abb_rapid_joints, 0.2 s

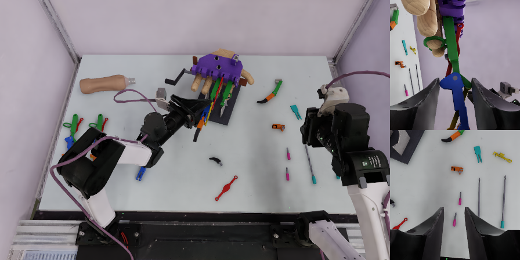R joints 6 47 61 -48 1 1, 242 -283 268, 83 7 -55, 9 -100 0, 27. L joints -32 101 37 70 11 -88, 358 3 212, 73 -68 11, -12 4 99, 43. Camera -174 18 958, 51 2 -86, 2 -100 -1
T_ROB_R: MoveAbsJ [5.7,46.7,61.3,-48.2,0.6,0.6], vmax, fine, tool0;
T_ROB_R: g_MoveTo 27.4;
T_ROB_L: MoveAbsJ [-31.7,101.2,37.3,69.9,10.6,-87.9], vmax, fine, tool0;
T_ROB_L: g_MoveTo 42.8;

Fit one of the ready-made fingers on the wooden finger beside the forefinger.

T_ROB_R: g_MoveTo 28.2;
T_ROB_L: MoveAbsJ [-31.5,102.0,38.9,69.2,10.7,-87.9], vmax, fine, tool0;
T_ROB_L: g_MoveTo 0.0;
